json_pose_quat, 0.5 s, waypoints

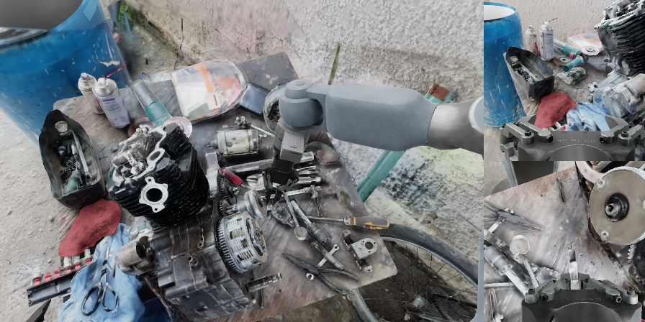R 442 -66 77, -32 24 -92, 40 91 10, 12. L 299 446 238, 74 -33 -58, -40 -92 2, 103. Camera 124 76 901, 48 -10 -87, -20 -98 0
{"right": {"position": [0.442, -0.066, 0.077], "rotation": [0.186, -0.191, -0.960, -0.087], "gripper": 0.012}, "left": {"position": [0.299, 0.446, 0.238], "rotation": [0.102, 0.871, -0.175, 0.447], "gripper": 0.103}}

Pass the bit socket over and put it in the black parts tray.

{"right": {"position": [0.392, -0.085, 0.207], "rotation": [0.308, -0.274, -0.876, -0.252], "gripper": 0.000}, "left": {"position": [0.297, 0.397, 0.252], "rotation": [0.150, 0.793, -0.284, 0.517], "gripper": 0.079}}
